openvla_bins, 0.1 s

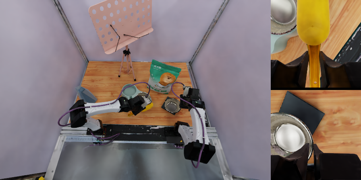R 360 118 886, 5 -1 100, 100 7 -5, 8. L 22 160 884, 47 20 86, 47 77 -43, 24. Camera 941, -1 -51 -86

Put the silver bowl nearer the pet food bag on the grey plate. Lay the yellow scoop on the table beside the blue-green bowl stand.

130 129 138 128 132 135 0 135 131 132 128 133 137 22
